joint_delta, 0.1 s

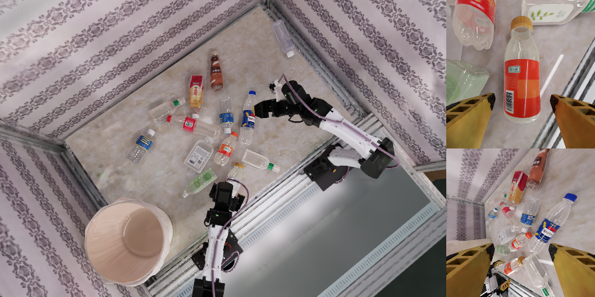R joints 12 72 59 -33 -22 42, 328 -174 208, 56 49 -67, -15 -73 -67, 79. L joints -48 63 31 -32 7 13, 155 112 60, 22 -40 -89, -88 -48 0, 81. Camera 148 148 1368, 12 -9 -99, -61 -80 0

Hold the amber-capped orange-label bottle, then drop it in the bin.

R500500500500500500501 L497537470571495486499
